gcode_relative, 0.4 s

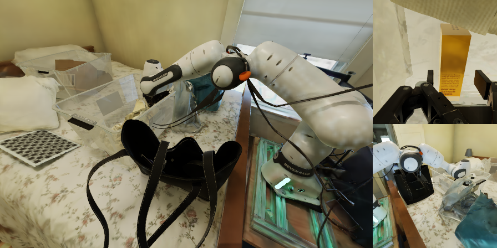R 830 -134 71, 25 -1 -97, 0 100 -1, 57. Camera 256 481 603, 31 -72 -62, -89 -44 6

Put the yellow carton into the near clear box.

G91 G1 X-2.0 Y0.3 Z86.3 A0.0 B0.0 C0.0 S56.4
